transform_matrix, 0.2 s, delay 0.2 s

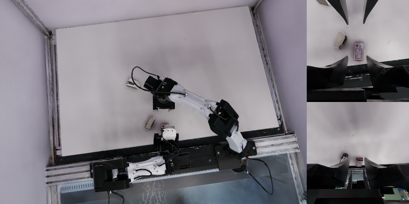R 250 19 60, 0 1 -100, -11 -99 -1, 49. L 117 31 58, 81 -8 -58, -12 -99 -3, 58. Camera 61 96 1163, 20 -3 -98, -14 -99 0
right matrix: 0.994 -0.107 0.001 0.250 -0.107 -0.994 0.005 0.019 0.000 -0.005 -1.000 0.060; gripper: 0.049
left matrix: 0.569 -0.123 0.813 0.117 -0.097 -0.992 -0.083 0.031 0.817 -0.032 -0.576 0.058; gripper: 0.058

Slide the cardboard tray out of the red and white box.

right matrix: 0.990 -0.141 -0.016 0.231 -0.141 -0.990 -0.013 0.010 -0.014 0.016 -1.000 0.063; gripper: 0.048
left matrix: 0.561 -0.119 0.819 0.118 -0.092 -0.992 -0.082 0.031 0.823 -0.029 -0.568 0.059
